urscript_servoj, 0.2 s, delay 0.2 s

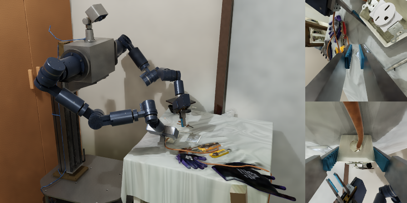R joints 142 -105 68 45 51 -72 -63, 499 -43 33, 7 76 -65, -100 9 0, 61. L joints -133 -100 145 -66 -35 61 87, 568 16 96, 30 -55 -78, -54 58 -61, 14. Camera 994 -1677 871, -32 88 -34, 94 34 0
servoj([2.4701, -1.8379, 1.1907, 0.7864, 0.8945, -1.2595, -1.0961]) # right
rq_move(87) # right
servoj([-2.3277, -1.7432, 2.5226, -1.1594, -0.6081, 1.0733, 1.5125]) # left
rq_move(217) # left

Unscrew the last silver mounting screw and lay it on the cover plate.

rq_move(109) # right
servoj([-2.3378, -1.7908, 2.5246, -1.1655, -0.5887, 1.1557, 1.3409]) # left
rq_move(221) # left
